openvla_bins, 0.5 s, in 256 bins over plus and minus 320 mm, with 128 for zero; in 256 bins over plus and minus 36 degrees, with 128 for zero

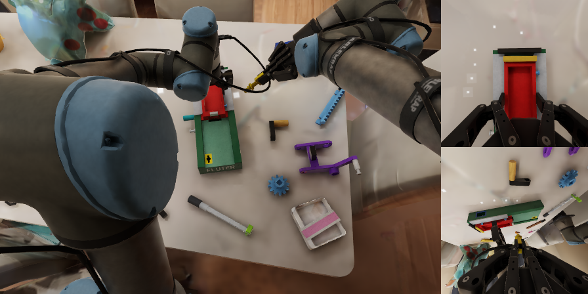R 111 -179 708, -70 46 54, 4 78 -62, 11. L -28 -175 880, 6 29 95, 99 -13 -3, 70. Camera 758, -8 -46 -88

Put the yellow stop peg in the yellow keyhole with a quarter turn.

128 128 128 128 128 128 0 128 126 129 128 128 128 88
